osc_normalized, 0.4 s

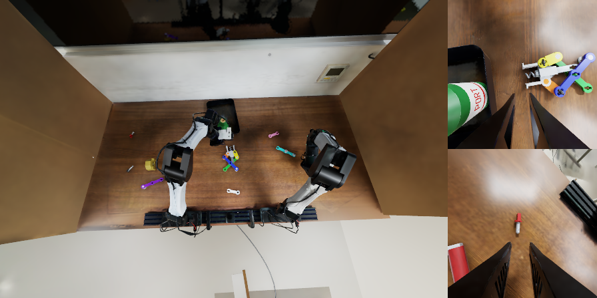R 210 -447 52, -55 -20 -81, -64 73 25, 28. L 403 23 67, -3 -50 -87, -100 6 0, 22. Camera 28 26 910, 37 0 -93, -4 -100 -1

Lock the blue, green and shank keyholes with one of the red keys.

[-0.004, -0.022, -0.004, -0.012, 0.007, -0.036, 0.45, 0.000, 0.000, 0.000, 0.000, 0.000, 0.000, 0.53]
